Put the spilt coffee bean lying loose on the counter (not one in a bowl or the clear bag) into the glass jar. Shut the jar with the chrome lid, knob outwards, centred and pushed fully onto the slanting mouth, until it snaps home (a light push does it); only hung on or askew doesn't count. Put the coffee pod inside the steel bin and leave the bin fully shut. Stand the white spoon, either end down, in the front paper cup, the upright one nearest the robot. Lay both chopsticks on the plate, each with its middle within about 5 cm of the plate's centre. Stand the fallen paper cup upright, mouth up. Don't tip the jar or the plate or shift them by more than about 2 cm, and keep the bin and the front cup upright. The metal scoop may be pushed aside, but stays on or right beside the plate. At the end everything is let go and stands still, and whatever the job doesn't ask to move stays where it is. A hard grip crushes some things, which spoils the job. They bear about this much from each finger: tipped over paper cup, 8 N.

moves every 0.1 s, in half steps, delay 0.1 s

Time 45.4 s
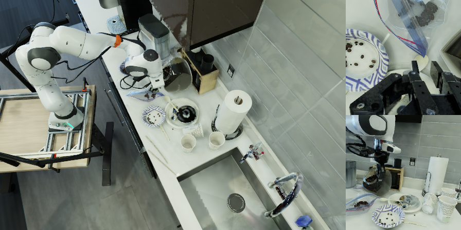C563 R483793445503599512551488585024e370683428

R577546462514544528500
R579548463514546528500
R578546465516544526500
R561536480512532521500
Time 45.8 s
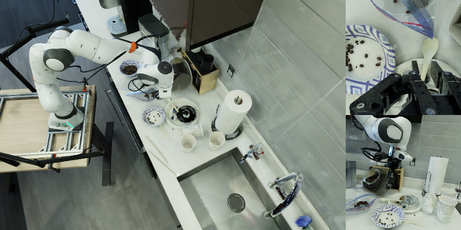C563 R492800437494598517570492570024e383690431

R555532486513528519500
R548526493513524517500
R545522496513524517500
R540520497512520514500
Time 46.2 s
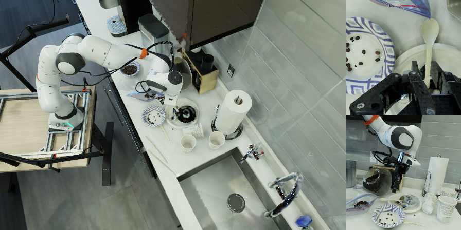C563 R499804431490597521581496559024e393698431

R536518499513518512500
R530516502512514511500
R527514507512512511500
R524512508511510508500
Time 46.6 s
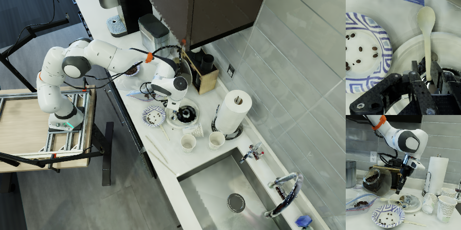C563 R503807428487596524586499551024e398703430

R523512509511510508500
R522512511513510509500
R518510513514510508500
R515508516512506507500
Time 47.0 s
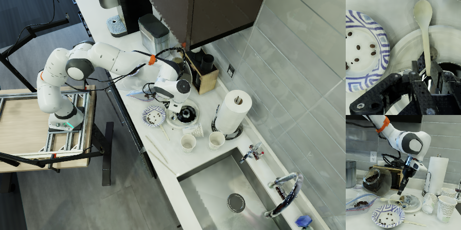C563 R505808426486596525588500547024e401706429

R511506518511504505500
R508504523512502504500
R507502525510500503500
R505502524510500503500
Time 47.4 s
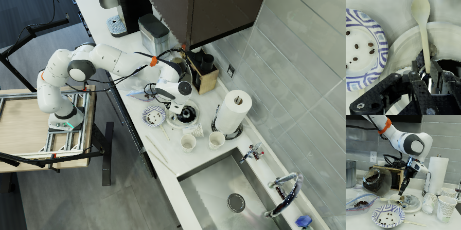C563 R506809425486595526589501545024e403708429

R504502518509500501500
R503502510506500502500
hold
hold
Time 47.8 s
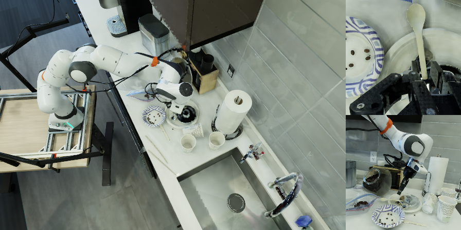C563 R507809428485594530589500545024e403709428

hold
hold
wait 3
R497518510500490500500
R496536519500482500500
